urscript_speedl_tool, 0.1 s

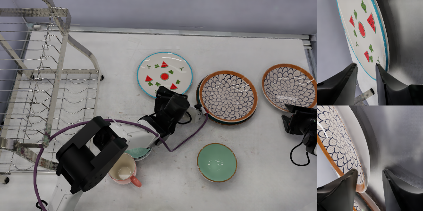R 459 881 400, 15 68 72, -11 73 -67, 39. L 25 863 466, 16 49 85, -7 87 -49, 29. Camera 908, 1 90 43, 100 -1 0

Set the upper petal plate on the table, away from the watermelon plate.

speedl(in_tool([-0.003, -0.003, -0.030, 0.03, 0.00, 0.00]), a=5) # right
rq_move(143) # right
speedl(in_tool([0.005, 0.006, -0.002, -0.02, 0.00, 0.03]), a=5) # left
rq_move(175) # left
